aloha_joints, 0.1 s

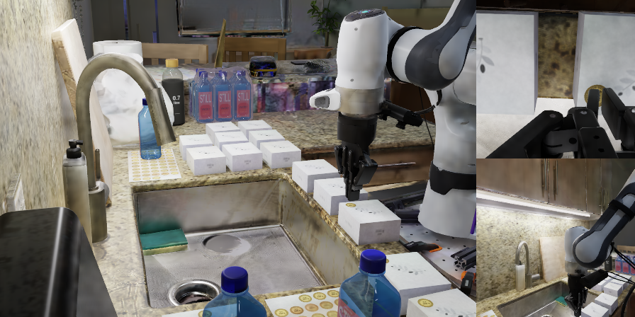R joints 1 -33 0 -174 -1 141 11, 286 6 70, -1 0 -100, 16 99 0, 4. Camera 875 772 459, -39 -87 -32, -91 41 0
[0.022, -0.568, -0.007, -3.045, -0.009, 2.469, 0.199, 0.05]

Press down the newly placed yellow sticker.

[0.023, -0.512, -0.012, -3.045, -0.006, 2.519, 0.194, 0.06]
